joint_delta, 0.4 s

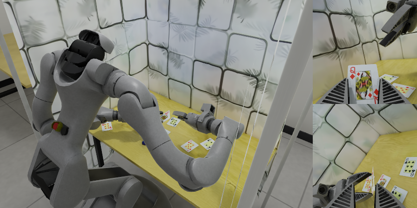R joints -71 -55 18 -114 69 -58 50, 375 -132 197, 23 91 -34, 56 -41 -72, 35. L joints 86 2 -2 -107 9 -28 -48, 377 -16 125, 63 -78 -4, -76 -60 -24, 53. Camera -457 -679 945, 63 53 -56, 64 -77 0

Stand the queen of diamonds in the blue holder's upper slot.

R500500500500500500500499 L498496495509502485494495
